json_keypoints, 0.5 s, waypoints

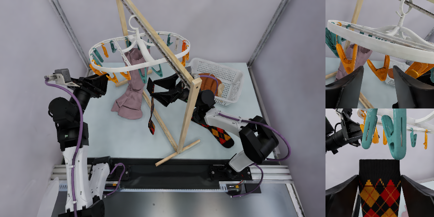R 260 61 387, 17 87 47, 98 -9 -18, 72. L 265 266 455, 93 -27 23, -35 -84 42, 50. Camera -185 19 967, 51 2 -86, 1 -100 -2
{"right": {"points": [240.2, -43.4, 330.2, 215.3, 64.9, 394.6, 305.3, 56.3, 378.4]}, "left": {"points": [152.5, 298.6, 427.5, 252.4, 236.3, 469.8, 276.9, 295.5, 440.5]}}

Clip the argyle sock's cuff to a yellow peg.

{"right": {"points": [240.4, -43.4, 330.2, 235.3, 63.0, 391.1, 285.7, 58.1, 382.0]}, "left": {"points": [135.0, 304.4, 423.8, 232.2, 240.3, 470.0, 259.0, 300.6, 441.3]}}
